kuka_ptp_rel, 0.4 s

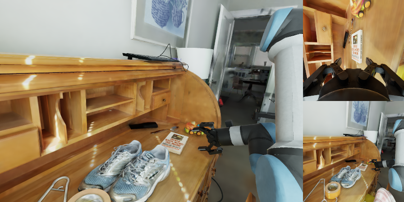R joints -258 -50 145 -212 -30 25, 422 -298 82, 90 -3 -44, -44 -7 -90, 85. Camera 259 383 430, 51 -82 -26, -83 -55 7

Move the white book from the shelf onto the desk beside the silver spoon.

END
